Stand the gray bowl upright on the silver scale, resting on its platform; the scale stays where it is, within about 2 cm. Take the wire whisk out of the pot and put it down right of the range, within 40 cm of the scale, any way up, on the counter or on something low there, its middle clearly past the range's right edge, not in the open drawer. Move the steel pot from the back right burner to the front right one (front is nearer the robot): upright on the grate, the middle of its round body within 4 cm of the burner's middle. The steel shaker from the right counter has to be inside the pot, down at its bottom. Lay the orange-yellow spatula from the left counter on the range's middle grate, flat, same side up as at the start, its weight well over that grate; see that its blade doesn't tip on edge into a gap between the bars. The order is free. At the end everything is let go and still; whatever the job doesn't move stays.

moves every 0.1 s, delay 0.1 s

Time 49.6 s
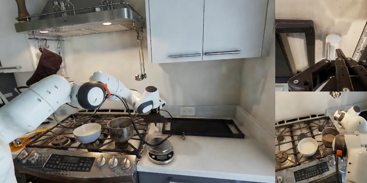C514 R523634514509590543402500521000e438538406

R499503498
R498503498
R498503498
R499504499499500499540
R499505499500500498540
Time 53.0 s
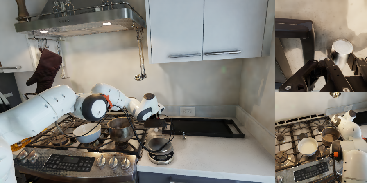C514 R525644519516588545402507520032e438550408

R489461481
R487461480
R487472484
R488483488
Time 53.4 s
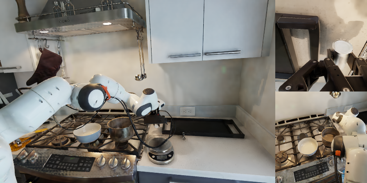C514 R525635515516588545402507520032e438540407

R490491492
R492496495
R494496497
R495495498
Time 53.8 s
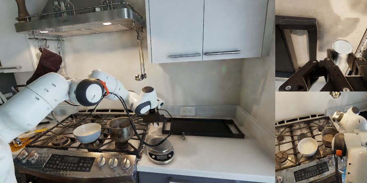C514 R523633513515589544402507520032e437534406

R496493498
R498494499
R499496499
hold
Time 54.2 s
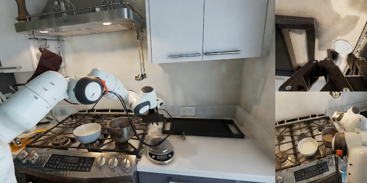C514 R522632513515588545402507519032e437532405

hold
R501502501
R501502501
R501501501
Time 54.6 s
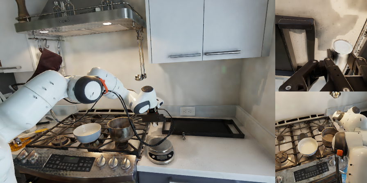C514 R522631512514588545402506519032e436531405

R501501501
R501501501
R501501501
R501501501
R501501501
R497492497499500500490
R492483492498500501490
R486472485497500501490
R479463479496501502490
R474458474495501502490
R471456470494501503490
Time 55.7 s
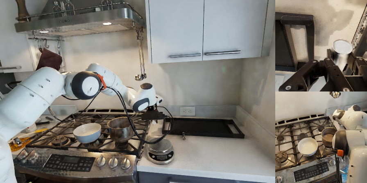C514 R520625511514588545402506519032e435525403

R470458466493501503490
R469460463492502503490
R467463462491502504490
R465465462490503504490
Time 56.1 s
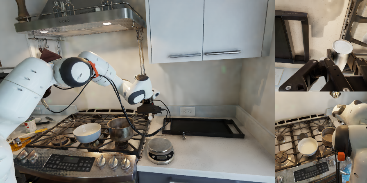C514 R513613506513589544402506518032e429512399

R461469463490503504490
R458472464490503503490
R457475465491503503490
R454479467491503503490
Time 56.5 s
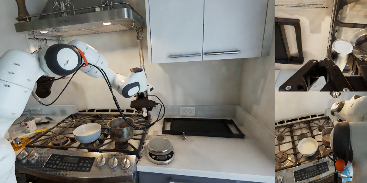C514 R503604500510592538402504517032e422501394

R453482467491504504490
R453485468491504503490
R453487469490504503490
R452488470490504503490
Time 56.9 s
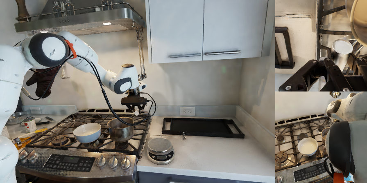C514 R490600494508594533402502517032e415493389

R454488471491504503490
R454489472491504503490
R455491472491504502490
R457493473492504502490
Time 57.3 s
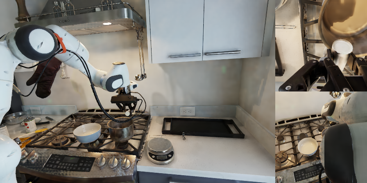C514 R475598490505596527402500517032e409488384

R465507477493504501490
R473521480493504501490
R481529483494504501490
R492536490496504499490
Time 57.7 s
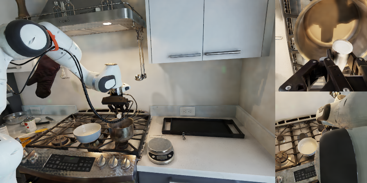C514 R463601485502598521402498518032e405485381

R501541497498504498490
R505545503498504498490
R506545506499504499490
R507544508499504499490
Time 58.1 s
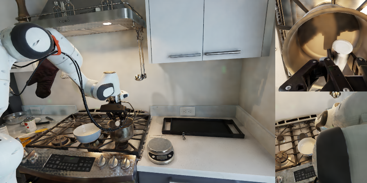C514 R460613482503598519402499518032e406488385

R507537508500503500490
R507530507500503500490
R508521507
R508514508
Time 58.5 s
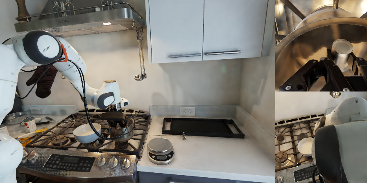C514 R460625482503598518402500519032e408492390

R508508508
R508505508
R507504508501501500514
R506503508501501500511
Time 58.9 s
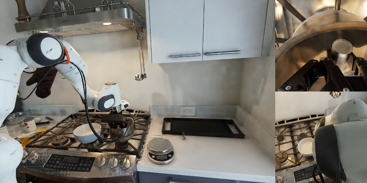C514 R461628482503598518402500520032e409493392

R506502507501501500511
R506502507500501500506
R505490506
R505478505
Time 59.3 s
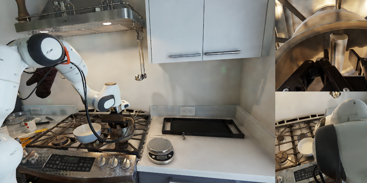C514 R461627483504598518402500520043e409493392

R504457502
R502438496
R501423491
R501416487
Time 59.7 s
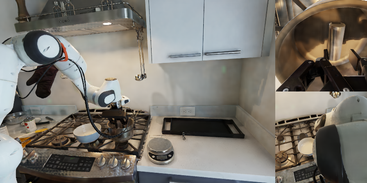C514 R461618486503598520402499519043e408491389

R501427485497503500500
R500441485497503500500
R501465487497503499500
R502483489496503499500
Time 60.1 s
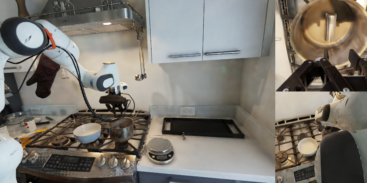C514 R461597485502598522402498518043e404484379

R503495490496503499500
R503500490496504499500
R504500491496504499500
R504499491496503499500
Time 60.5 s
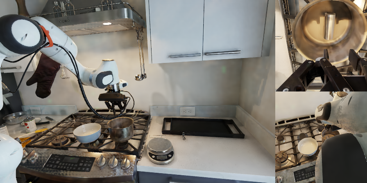C514 R461594484503598521402499518043e403483377

R503499493497503500500
R501498496
R500497499
R500496501
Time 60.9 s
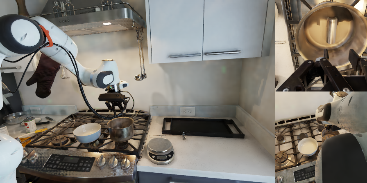C514 R462595482503598518402500521043e403483377

R500496501
R500497501
hold
hold
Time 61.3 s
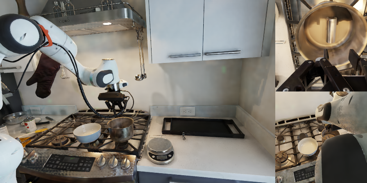C514 R461594482503598518402500521043e403482376

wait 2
R474501507498495500500e495499500
R409500519494485499500e481496497
R331496523489472496500e465492492
R350495519491477496500e468492491
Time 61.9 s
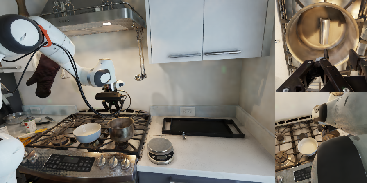C514 R450594484503599514401501513043e400482376

R325491500491473492500e463489482
R393493487494482494500e477492483
R389493473494479491500e477491478
R412494471495482491500e482492479
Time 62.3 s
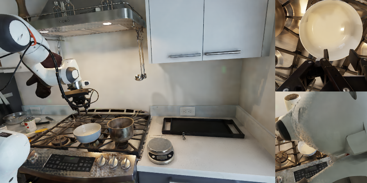C514 R400592488507600505401508486043e390480374

R441496477497487493500e488494484
R469498485499493496500
R495501492
R505502495
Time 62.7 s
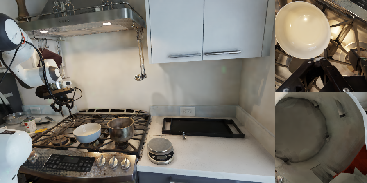C514 R380590483514599503405514473043e386479370

R504503496
R502503496
R500502497
R498501498
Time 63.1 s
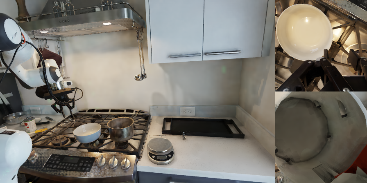C514 R382591482514599502405514474043e386479370

R498500500
R498499501
R499500502
R500500502
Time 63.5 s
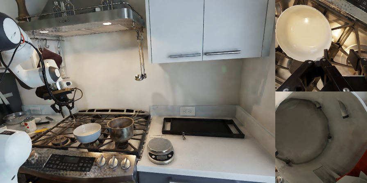C514 R381591481514599503405514473043e386478369

hold
hold
hold
hold
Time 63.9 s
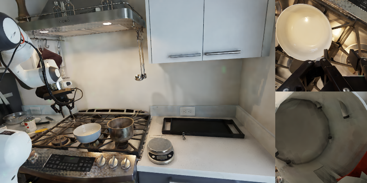C514 R381591481514599503405514473043e386478369

hold
R501511501
R502522501
R504536501
R505547502
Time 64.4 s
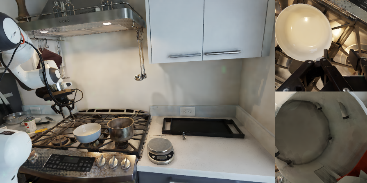C514 R381593481514599504405514472043e386479370

R506550503
R506552504
R507553505
R507548506
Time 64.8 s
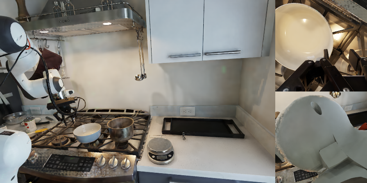C514 R383606480513599504406514470043e386481376

R507546506500503500500
R507544506500504500500
R506537506500504499500
R506532506500504499500
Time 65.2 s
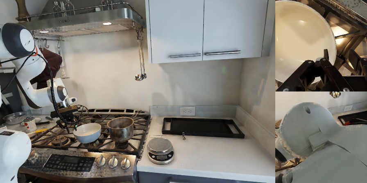C514 R384619481512599504406513470043e387484383

R504521506500503499460
R503513506500503499460
R503507506500503499460
R503505506500503499470
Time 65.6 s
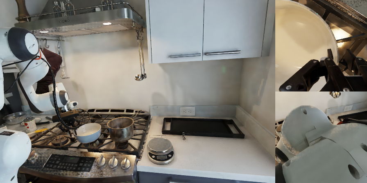C514 R385624481512599503405512470025e387486386

R503504506500504499480
R503504506500503499489
R502504505500503499495
R502504504500502499495
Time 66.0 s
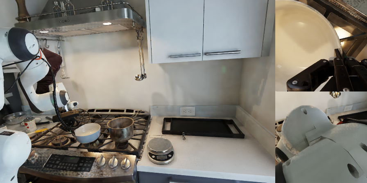C514 R385624481512599504405513471005e387486387

R502494502500501499495
R502483501
R503469499
R504456497
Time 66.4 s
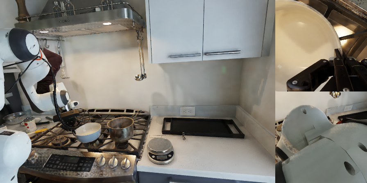C514 R386624483513599504405514473005e387486387

R503456494
R502461491
R499473489
R498483489
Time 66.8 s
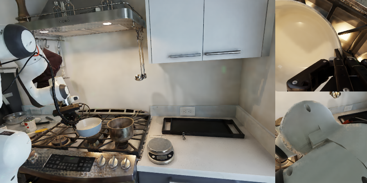C514 R388615485515599505405516474005e387484383

R497489489498499502495
R497491489498498502495
R496491489498498502495
R496491489498498502495
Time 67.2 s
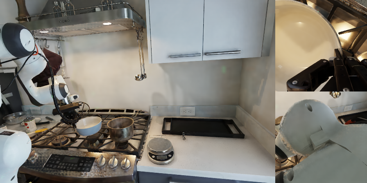C514 R388614484515599505405516474005e387484382

R497491490
R497492491
R498495493
R498498496
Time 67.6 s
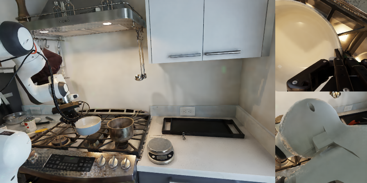C514 R387612483514599504405514473005e387483380

hold
hold
R501502502
R501502502
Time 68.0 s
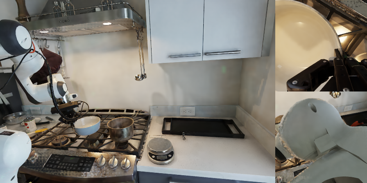C514 R387611481513599504405514472005e387482379

R501502503
R501502503
R500501503
R500501503
R500502503
R500501503
R505491500
R510480498
R518465495
R525452490
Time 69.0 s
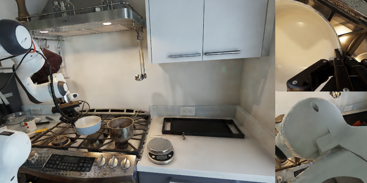C514 R388610482513599504405514472005e388482378

R530449486500501501495
R532450483
R536458481
R539466480
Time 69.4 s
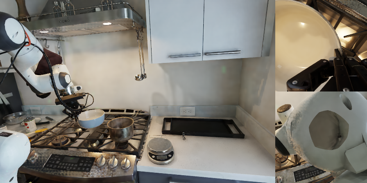C514 R397597480512599504405513473005e389479370

R539472479
R541479479
R543483478
R543485478
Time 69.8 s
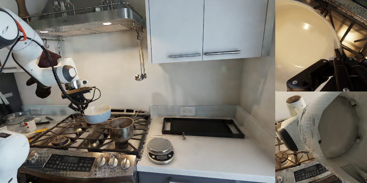C514 R409589477512599504405513473005e390477364

R544489478
R544492479
R543495480
R544496480
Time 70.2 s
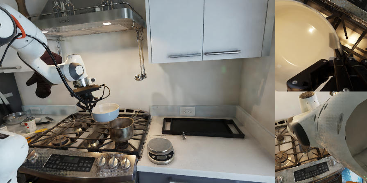C514 R424587472513599504405513473005e392476361

R544497481
R543497482
R543497483
R544497485
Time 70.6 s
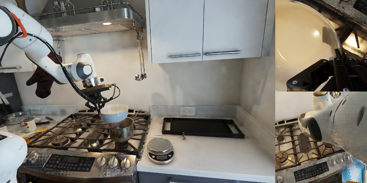C514 R438586467512599502404513473005e394476360

R544497487
R546497489
R547497491
R548498492
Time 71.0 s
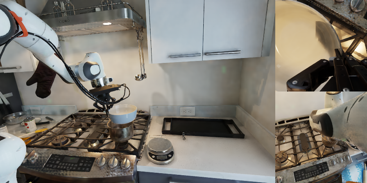C514 R451586462512599502404512473005e396476360

R549500494
R550502495
R550504496
R551508497
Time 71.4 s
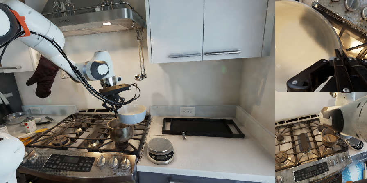C514 R464586457511599503404512473005e398477360

R551512497
R551514498
R549521499
R547525500
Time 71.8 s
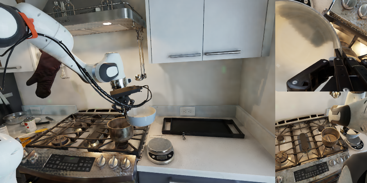C514 R478589454511599503404511473005e402478365

R545529501
R542534502
R540537503
R537539504
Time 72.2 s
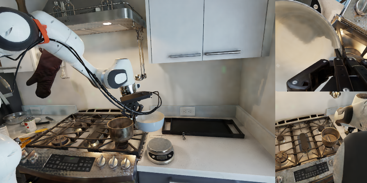C514 R489597452510599504404511473005e407482372

R533542505
R530544505
R526542506
R521539506
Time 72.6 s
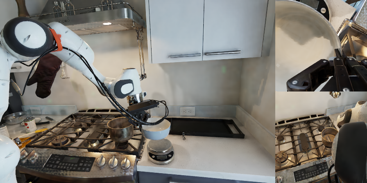C514 R496610452510599503404511473005e412487379

R516536507
R512529508
R509524508
R508517507
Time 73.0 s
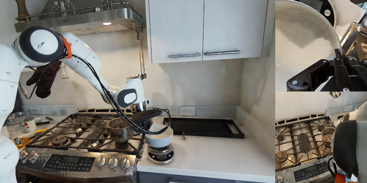C514 R499621452511599503404511473005e417491385

R507512507
R507508506
R507505506
R506503505501499499530
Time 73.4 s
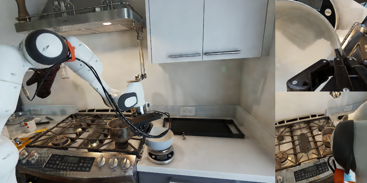C514 R499625452511599503404511473005e418494387

R506502505501499499530
R505502504501499499529
R505503504501500499519
R503492503501500499510
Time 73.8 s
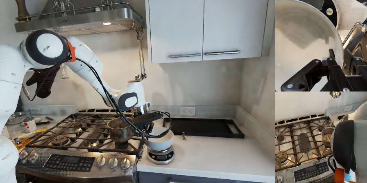C514 R500625452511599503404511473029e418494387

R501481503
R495460500
R489442497
R480428492
